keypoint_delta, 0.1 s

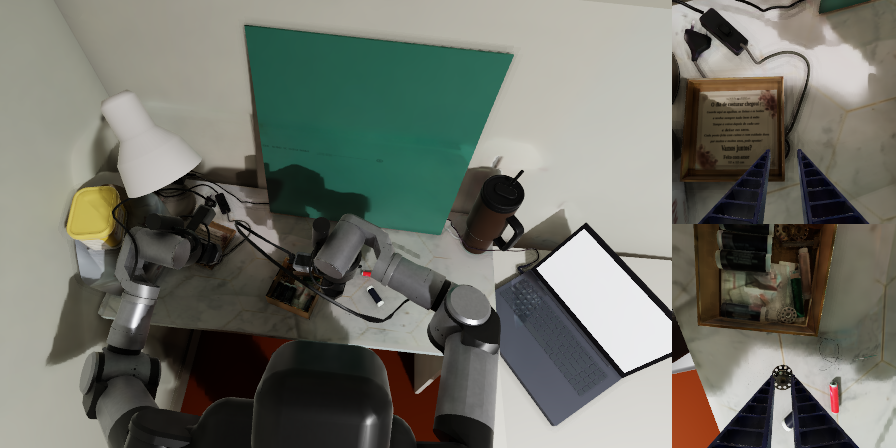R 14 1077 423, -12 99 9, 25 -6 97, 17. L -312 1091 528, 20 87 45, 92 -1 -40, 28. Camera 1162, 1 87 49, 100 -2 0

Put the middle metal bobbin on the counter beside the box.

R533500490503499515494501482 L500500500496500502504500499
